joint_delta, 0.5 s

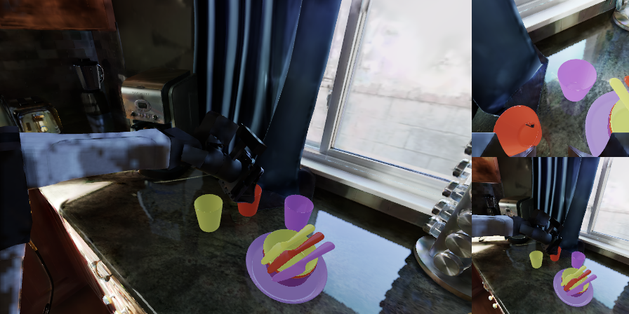R joints -9 110 99 -26 11 16, 520 -101 120, 74 -30 -61, -45 -89 -10, 39. Camera 131 -381 490, 68 56 -47, 64 -77 2

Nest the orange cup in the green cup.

R513511530470510517500
